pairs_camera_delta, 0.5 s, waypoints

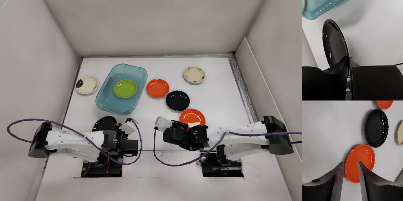R 127 128 834, -27 -26 93, 36 -92 -15, 28. L -187 164 828, -11 -30 95, 73 63 28, 3. Camera 906, -1 -51 -86

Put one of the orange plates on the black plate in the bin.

R: position x=+50 y=+33 z=+30 rotation rx=+0.9 ry=+4.0 rz=+4.7 grip=-1 | L: position x=-7 y=-97 z=-65 rotation rx=+0.4 ry=-1.5 rz=+4.4 grip=-3
